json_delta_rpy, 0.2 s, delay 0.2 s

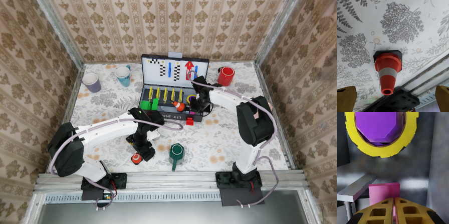R 349 -134 48, 21 16 -96, -12 -98 -19, 0. L 117 138 90, -14 11 -98, -73 -68 3, 77. Camera -159 8 901, 51 0 -86, -1 -100 -1

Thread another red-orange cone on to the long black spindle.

{"right": {"grip": 0.01}, "left": {"position": {"x": -0.1, "y": 0.5, "z": 0.1}, "rotation": {"roll": 0.2, "pitch": -0.1, "yaw": 0.1}, "grip": 0.84}}
